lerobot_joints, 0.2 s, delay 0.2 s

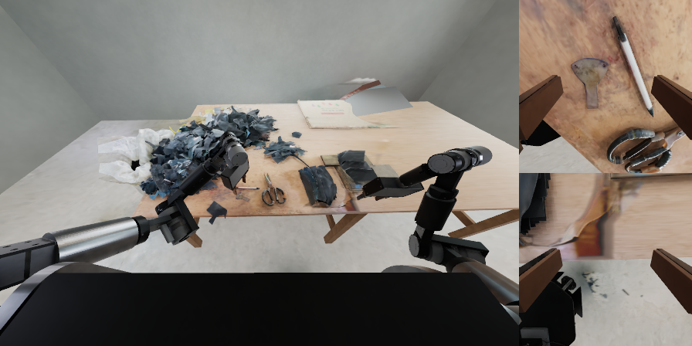R joints 133 -64 -86 -115 37 141 15, 479 -478 102, 24 1 -97, -2 -100 -2, 74. L joints -129 -109 141 -87 -21 121 -124, 570 103 64, 5 -2 -100, 87 -48 5, 74. Torso joints 508. Base. Camera 135 1 656, 67 0 -75, 0 -100 0
{"right_j1.pos": 132.7, "right_j2.pos": -63.6, "right_j3.pos": -86.5, "right_j4.pos": -114.5, "right_j5.pos": 36.7, "right_j6.pos": 141.5, "right_j7.pos": 14.6, "right_grip.pos": 100, "left_j1.pos": -129.0, "left_j2.pos": -108.9, "left_j3.pos": 141.4, "left_j4.pos": -86.7, "left_j5.pos": -21.2, "left_j6.pos": 120.7, "left_j7.pos": -124.5, "left_grip.pos": 100, "t1.pos": 507.6, "forward.pos": 0.0, "left.pos": 0.0, "turn_left.pos": 0.0}

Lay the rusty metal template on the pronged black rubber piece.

{"right_j1.pos": 132.7, "right_j2.pos": -63.6, "right_j3.pos": -86.5, "right_j4.pos": -114.5, "right_j5.pos": 36.7, "right_j6.pos": 141.5, "right_j7.pos": 14.6, "right_grip.pos": 100, "left_j1.pos": -128.8, "left_j2.pos": -108.9, "left_j3.pos": 147.0, "left_j4.pos": -84.7, "left_j5.pos": -26.1, "left_j6.pos": 119.0, "left_j7.pos": -129.3, "left_grip.pos": 100, "t1.pos": 507.6, "forward.pos": 0.0, "left.pos": 0.0, "turn_left.pos": 0.0}
